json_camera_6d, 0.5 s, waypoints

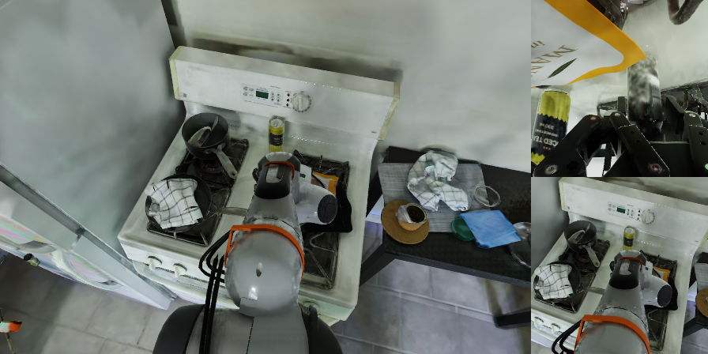R -4 21 972, -43 -16 89, -82 49 -31, 44. Camera 891, 0 -54 -84
{"arm": {"position": [-0.004, 0.021, 0.972], "rotation": [0.382, 0.860, 0.339, -0.815, 0.486, -0.314], "gripper": 0.044}}

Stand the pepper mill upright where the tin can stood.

{"arm": {"position": [-0.003, 0.023, 0.974], "rotation": [0.373, 0.862, 0.343, -0.822, 0.479, -0.309], "gripper": 0.066}}
